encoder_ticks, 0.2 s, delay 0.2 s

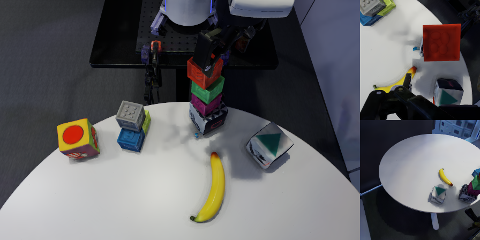R joints 8 -21 2 -156 -2 133 -30, 374 59 271, -2 -4 -100, -68 74 -2, 88. Camera 673 -19 615, -45 -1 -89, -2 100 0
2140,1810,2068,276,2027,3567,1701,88

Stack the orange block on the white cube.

2131,1728,2027,218,2039,3558,1617,88
